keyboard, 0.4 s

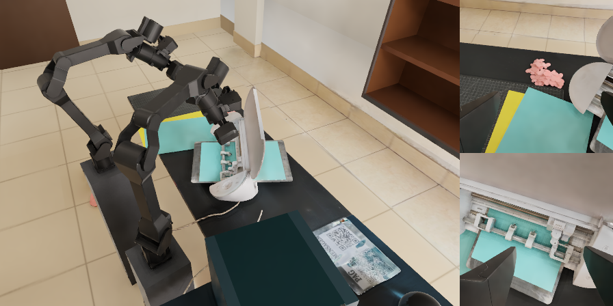R -13 604 799, 35 89 28, 37 15 -92, 57. L -182 554 1090, 62 64 45, 59 0 -81, 85. Camera 834, 0 66 75, 100 0 0

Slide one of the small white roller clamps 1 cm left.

R> a25 f73 w48 k9 e13 j4 x8
